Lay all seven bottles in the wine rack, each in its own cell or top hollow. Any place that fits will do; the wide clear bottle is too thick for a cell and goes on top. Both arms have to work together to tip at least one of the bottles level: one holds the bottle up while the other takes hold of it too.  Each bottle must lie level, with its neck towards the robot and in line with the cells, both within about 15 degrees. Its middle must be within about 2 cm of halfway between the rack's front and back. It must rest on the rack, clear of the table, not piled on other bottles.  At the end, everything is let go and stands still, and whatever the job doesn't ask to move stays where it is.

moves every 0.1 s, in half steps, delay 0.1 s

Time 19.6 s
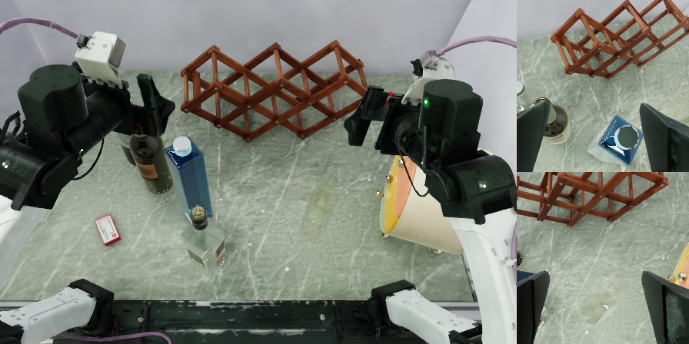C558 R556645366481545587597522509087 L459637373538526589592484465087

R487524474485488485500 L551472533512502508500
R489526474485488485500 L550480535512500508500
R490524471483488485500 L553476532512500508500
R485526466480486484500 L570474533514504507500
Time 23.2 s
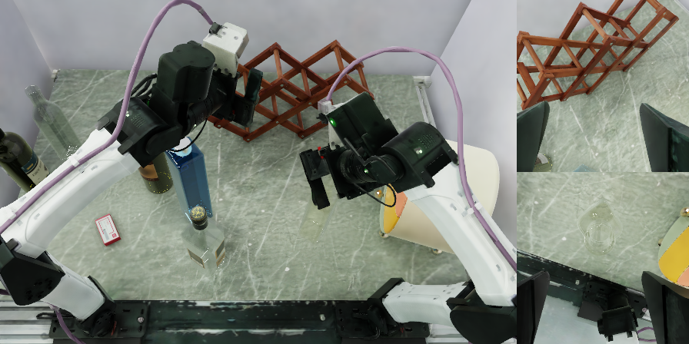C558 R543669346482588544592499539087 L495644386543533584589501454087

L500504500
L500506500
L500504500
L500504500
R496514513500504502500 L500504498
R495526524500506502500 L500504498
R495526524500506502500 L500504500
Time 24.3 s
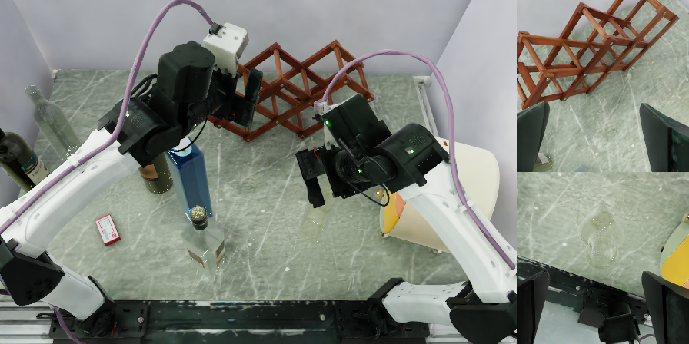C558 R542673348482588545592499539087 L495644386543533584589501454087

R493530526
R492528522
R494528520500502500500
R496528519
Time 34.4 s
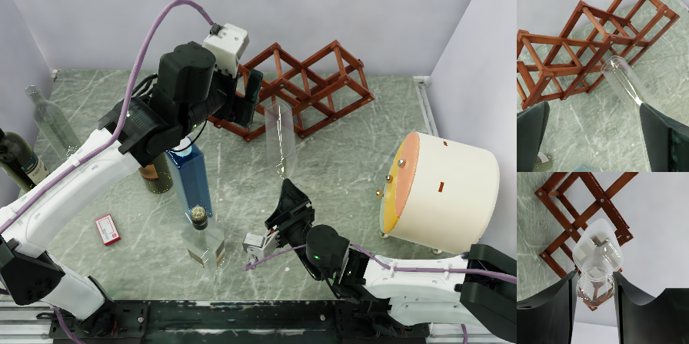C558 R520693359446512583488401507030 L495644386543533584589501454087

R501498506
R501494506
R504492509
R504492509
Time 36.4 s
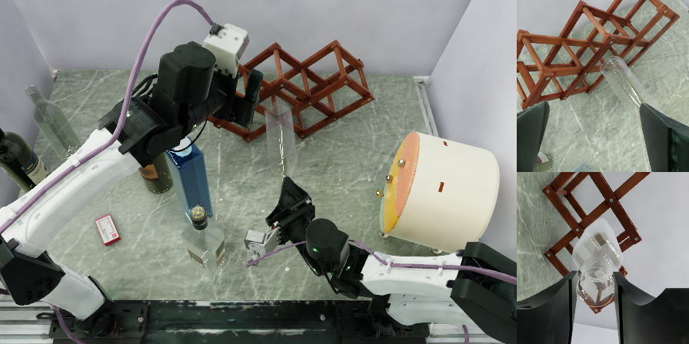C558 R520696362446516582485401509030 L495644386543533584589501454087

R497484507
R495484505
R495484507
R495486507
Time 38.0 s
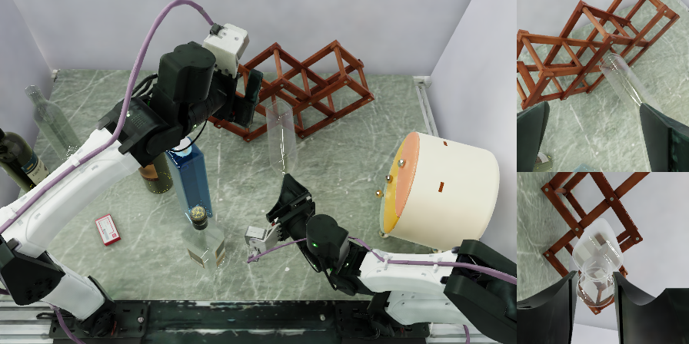C558 R521697364446516582485402509030 L495644386543533584589501454087

R494478509505500505490
R492478510505500505490
R492478512505500505490
R493478518505500507490
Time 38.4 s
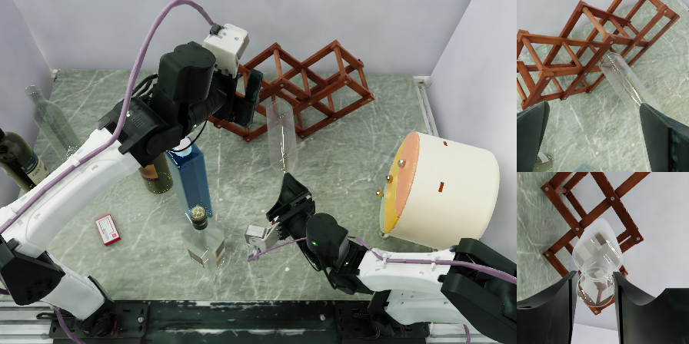C558 R521697364446516583485402509030 L495644386543533584589501454087

R494478522505498507490
R493478518505498507490
R492478512505498505490
R493480505503500505490
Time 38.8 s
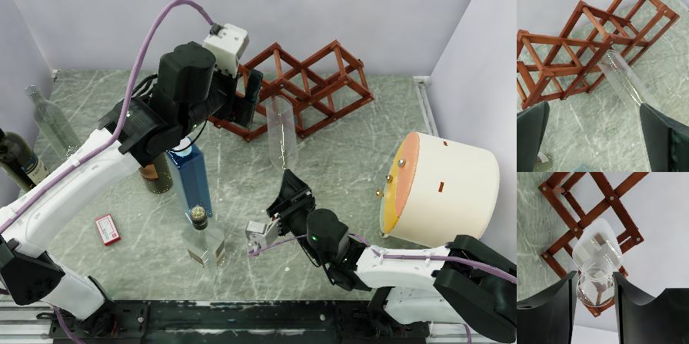C558 R521697367446516583485402509030 L495644386543533584589501454087

R493480504503500505490
R493480504503500505490
R493480504503500505490
R493482504
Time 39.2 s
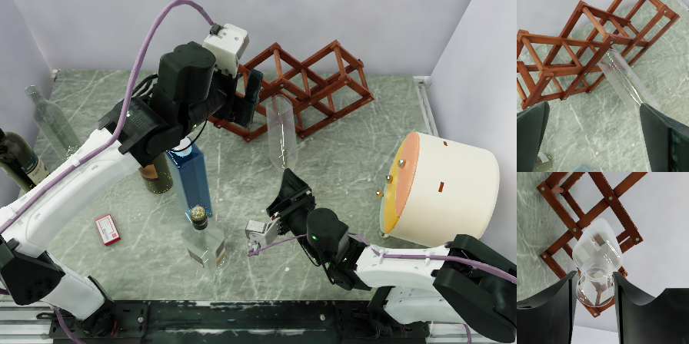C558 R521697367446515583485401509030 L495644386543533584589501454087

R496488501
R498496498
hold
hold
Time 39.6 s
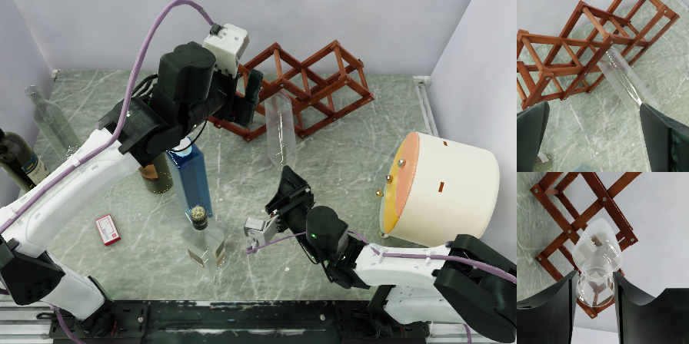C558 R520695367446513583487401507030 L495644386543533584589501454087

R498492509507496503490
R493482518512492508490
R493484534516488507490
R493486546518486507490
R496494560517484503490
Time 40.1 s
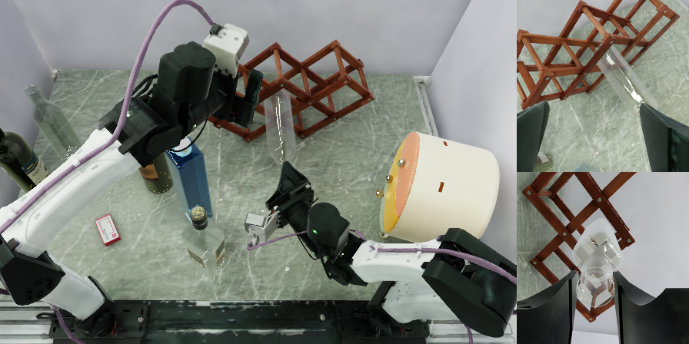C558 R520694371444510583489401504030 L495644386543533584589501454087

R494492562517484503490
R490484551517482505490
R488478541515486505490
R487478529513488504490
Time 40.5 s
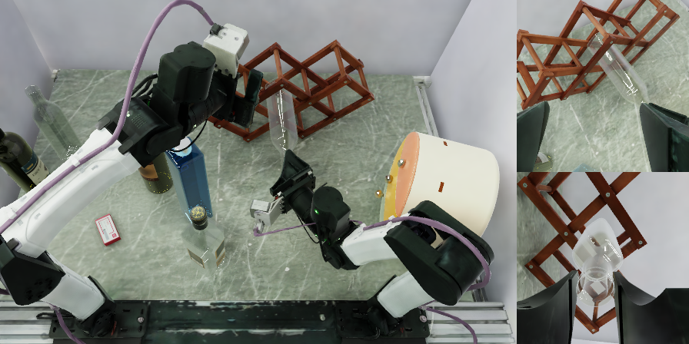C558 R522698381443509582488401503030 L495644386543533584589501454087

R491480526509492502490
R497488525506496501490
R500494520
R502500518
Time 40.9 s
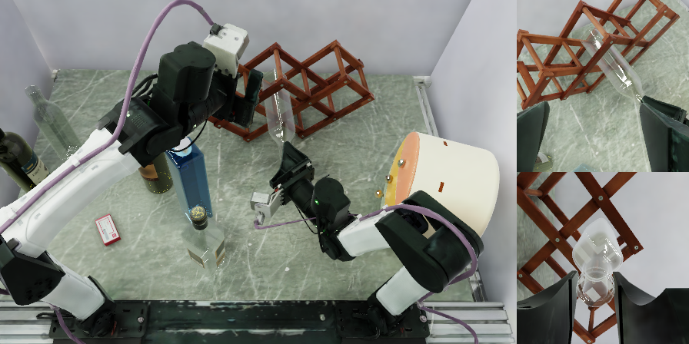C558 R521697385441506580489401500030 L495644386543533584589501454087

R501502516
R502498518504498499490
R502494518
R499490515
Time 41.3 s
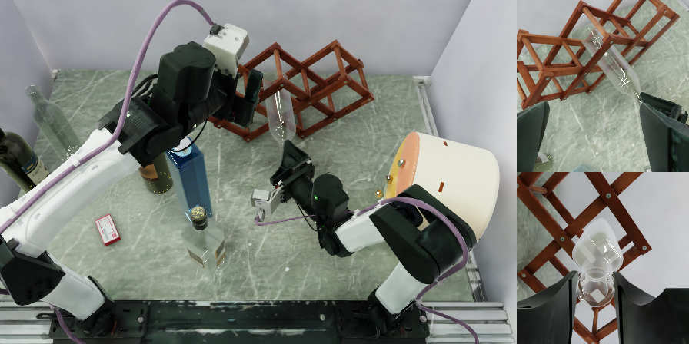C558 R522699388441508581488401502030 L495644386543533584589501454087

R500488508
R498490502
R498490500
R498488500
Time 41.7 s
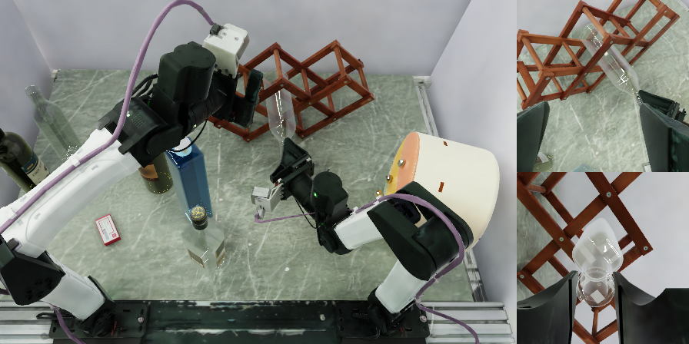C558 R522699390442508581488401501030 L495644386543533584589501454087

R500490500
R500490500
R500492502
hold
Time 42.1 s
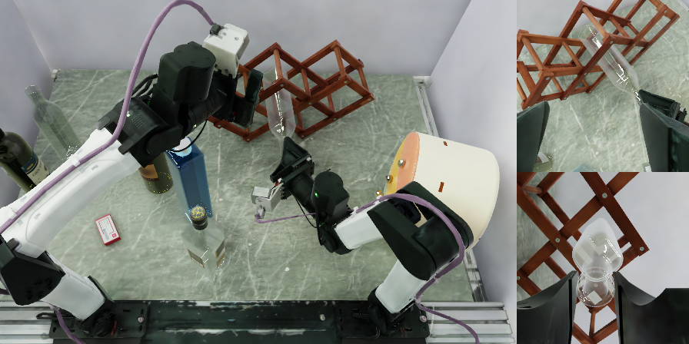C558 R521698390441506580489401499030 L495644386543533584589501454087

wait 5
R502502500
R502502500
R502504502
R502502502
R503502504
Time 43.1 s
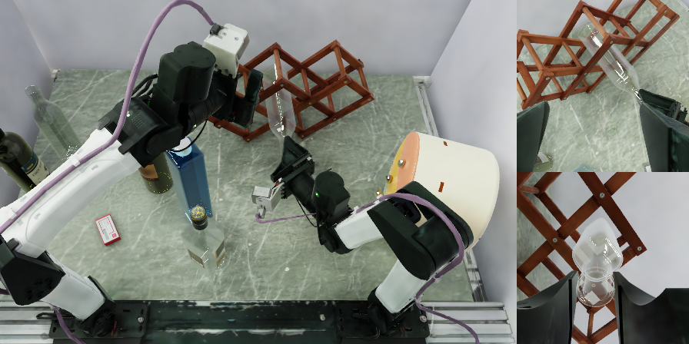C558 R522698390441506580489401499030 L495644386543533584589501454087

R501500504
hold
R498500502
R496502503
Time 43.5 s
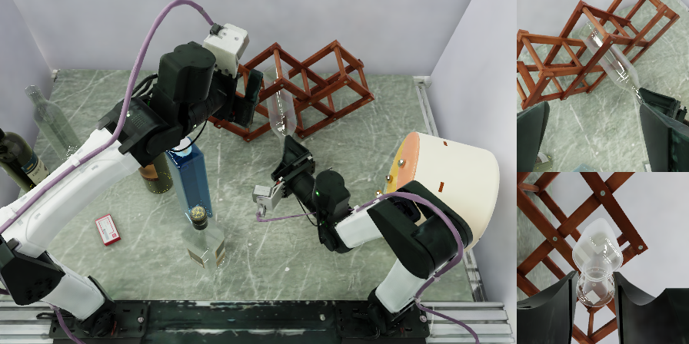C558 R522698390441506580489401499030 L495644386543533584589501454087

R496502503
R499502504
R499500504
hold
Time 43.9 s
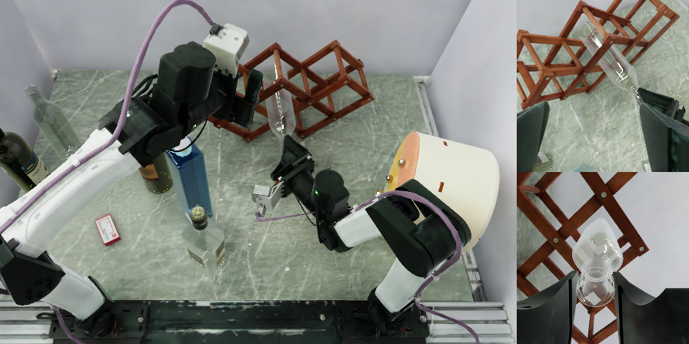C558 R522698391441506580489401499030 L495644386543533584589501454087

R499498504
hold
R499500504
R501502504
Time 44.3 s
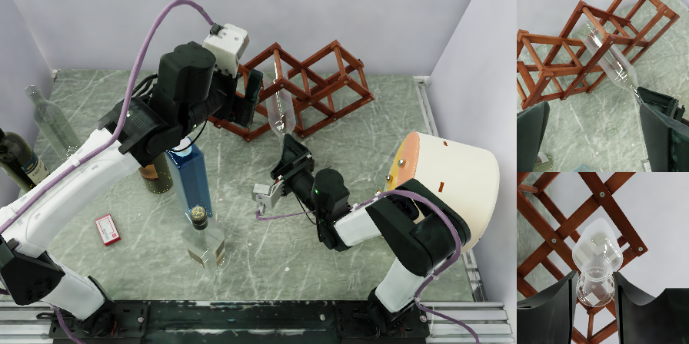C558 R521698391441505580489401498030 L495644386543533584589501454087

R501504504
R501502504
R499502504
R498500502
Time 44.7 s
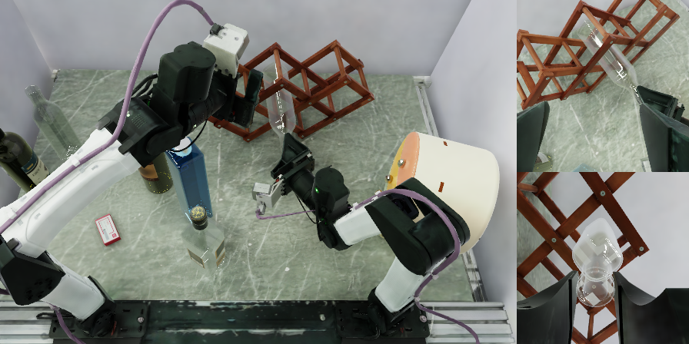C558 R522698392441506580489401499030 L495644386543533584589501454087

R498502502
R498504502
R499504504
R499504504
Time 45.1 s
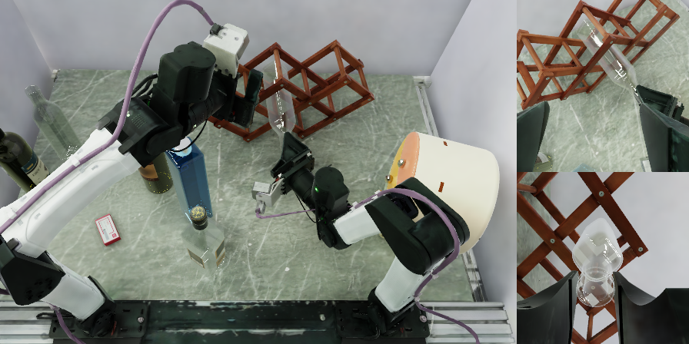C558 R521698393441505580489401498030 L495644386543533584589501454087

R499502504
R499502506
R498502509
R498504513
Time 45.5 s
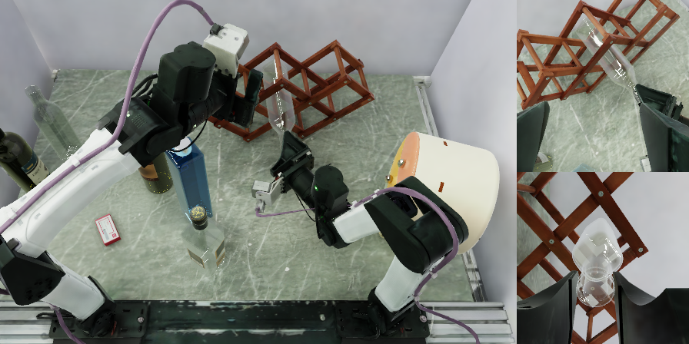C558 R521698393441505580489401498030 L495644386543533584589501454087

R499506515
R498506511
R499508506
R498508500
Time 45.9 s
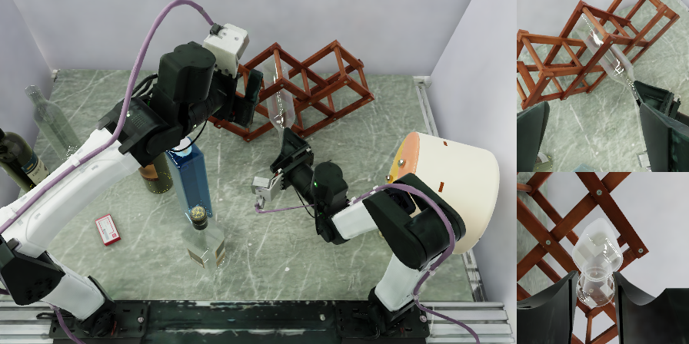C558 R521697395441504580490401498030 L495644386543533584589501454087

R498508498
R500508500
R500508500
R500508500
R500508500
R500506500
R500506500
hold
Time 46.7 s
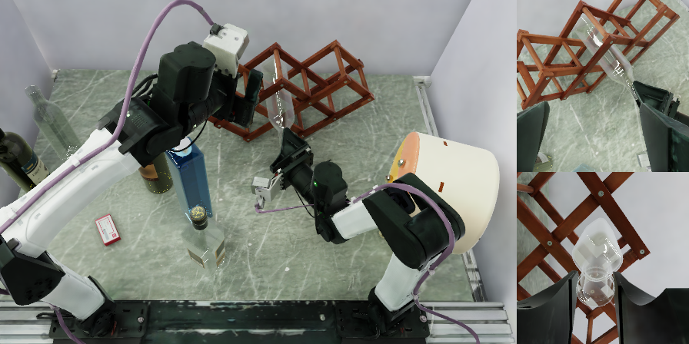C558 R521698395440505580489401498030 L495644386543533584589501454087

hold
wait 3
R498498511
R494498520
R491498538
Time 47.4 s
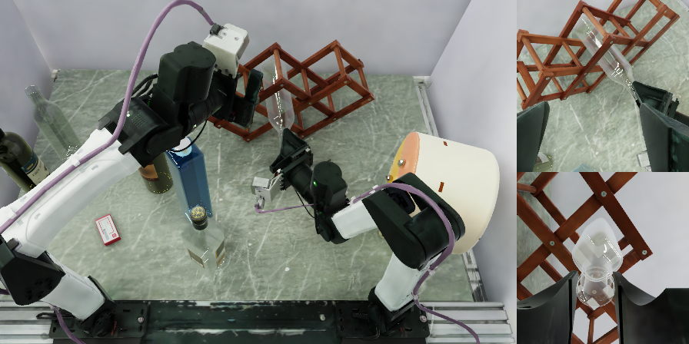C558 R521698396440506580489401499030 L495644386543533584589501454087

R492500551
R492502561
R494502560502500500490
R495504548
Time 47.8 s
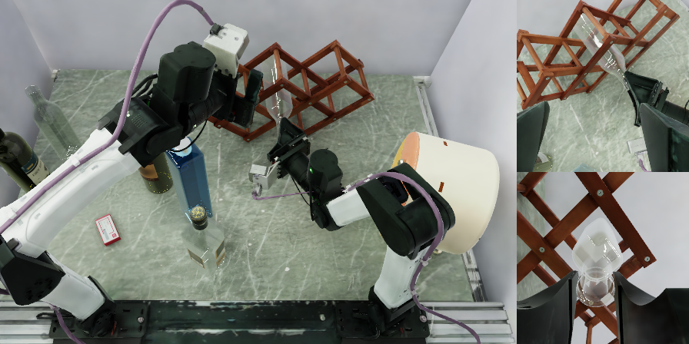C558 R520697404441505581490401498030 L495644386543533584589501454087

R495516525
R495524507
R498526498
R497516496502498500490
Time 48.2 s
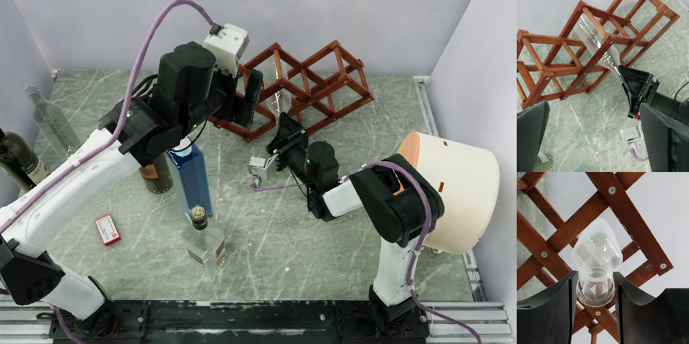C558 R520701409442507581488401500030 L495644386543533584589501454087

R501508496500500502490
R501512494498500500490
R501516494496500499490
R503522493494500499490
R502524491492500500490
R502524491492500500535
R502524491492500500535
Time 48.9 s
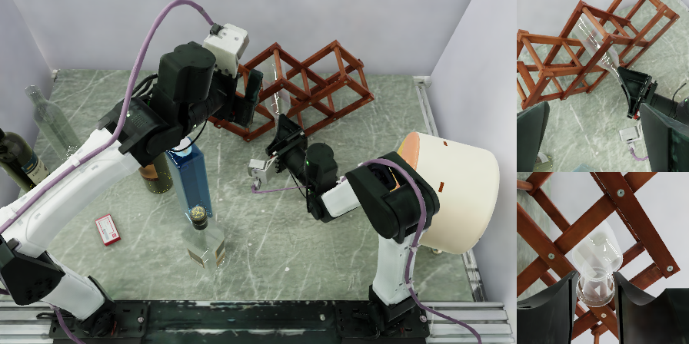C558 R519702410441506581488401499030 L495644386543533584589501454087

R502524491492500500533
R502540491485500497500
R502546491483500495500
R502546491483500495500
